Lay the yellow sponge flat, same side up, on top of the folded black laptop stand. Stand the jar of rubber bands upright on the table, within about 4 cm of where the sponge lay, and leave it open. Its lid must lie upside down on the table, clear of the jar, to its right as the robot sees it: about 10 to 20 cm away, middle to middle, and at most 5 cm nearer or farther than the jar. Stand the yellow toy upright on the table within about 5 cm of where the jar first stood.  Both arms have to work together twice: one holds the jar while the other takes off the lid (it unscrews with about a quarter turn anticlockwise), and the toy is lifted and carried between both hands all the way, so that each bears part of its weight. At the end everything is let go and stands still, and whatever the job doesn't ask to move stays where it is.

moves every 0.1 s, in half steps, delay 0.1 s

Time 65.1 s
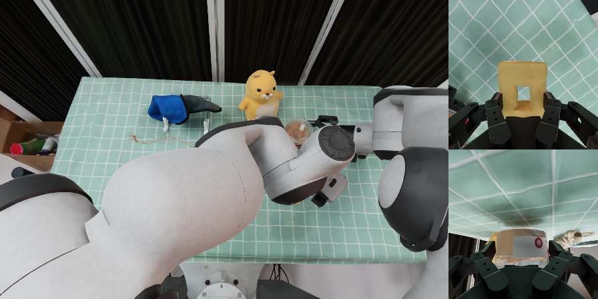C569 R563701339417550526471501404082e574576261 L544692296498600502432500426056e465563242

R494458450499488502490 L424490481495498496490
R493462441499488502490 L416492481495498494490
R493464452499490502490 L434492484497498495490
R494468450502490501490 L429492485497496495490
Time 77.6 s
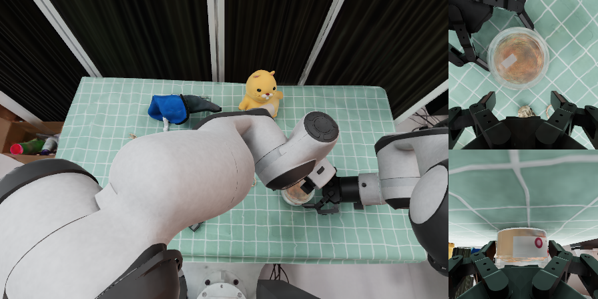C569 R560708295413550507492500400082e576568253 L546698304500600499427500432085e466569249

R502504499 L523522494
R502504499 L519520499
R502504499 L516520503
R502504499 L512518508
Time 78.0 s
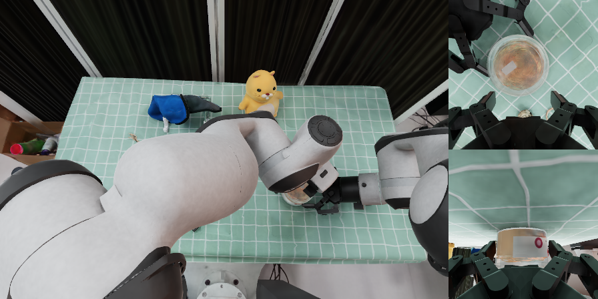C569 R560708295413550507492500400082e576568253 L547698302500600499427499432085e467569249

R502504499 L510518509
R502504499 L510518509
R502504499 L510520507
R502504499 L511518505
R502504499 L508514502
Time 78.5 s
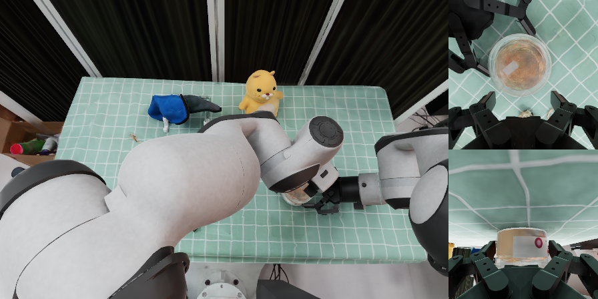C569 R560708295413550507492500400082e576568253 L548700303500600500427500432085e468570249

R502504499 L506506502
R502504499
R502504499 L499496504
R502504499 L498494501
